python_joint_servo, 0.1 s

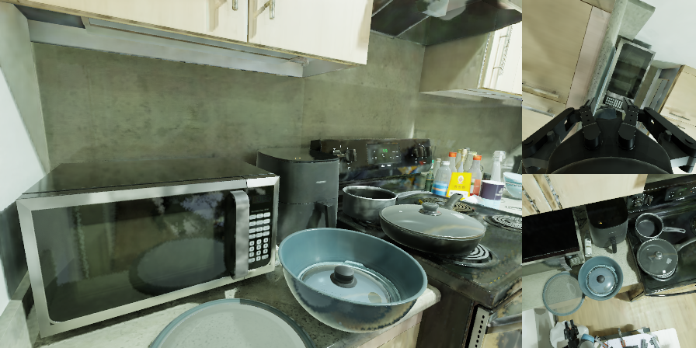R joints -124 -66 138 -72 -219 70, 299 347 37, 99 10 0, -4 34 94, 56. Camera 171 486 407, 88 -44 -21, -44 -90 3
arm.servo_j([-2.158, -1.147, 2.401, -1.263, -3.830, 1.217])
arm.gripper.move(0.056)

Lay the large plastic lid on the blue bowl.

arm.servo_j([-2.157, -1.140, 2.404, -1.267, -3.836, 1.215])
